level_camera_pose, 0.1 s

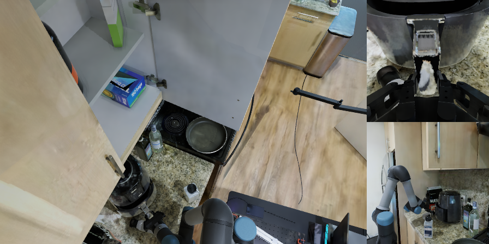R -189 1503 267, -47 66 58, 78 0 63, 29. Camera 1603, 0 86 50, 100 0 0
R453876317453566558578500563029

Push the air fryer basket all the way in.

R451874318452565559578501563000
